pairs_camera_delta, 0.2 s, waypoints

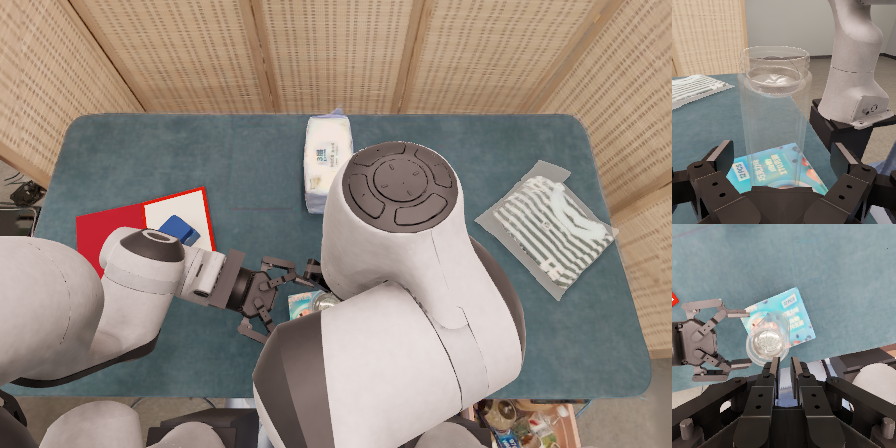R 20 97 535, -5 37 93, 97 26 -5, 11. L -60 154 692, 91 36 21, -27 89 -36, 85. Camera 868, 1 -36 -93

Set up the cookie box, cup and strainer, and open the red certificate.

R: position x=+18 y=-6 z=-10 rotation rx=+0.3 ry=+2.3 rz=-1.0 | L: position x=-36 y=-27 z=-26 rotation rx=-0.6 ry=+2.7 rz=-2.2 grip=+1
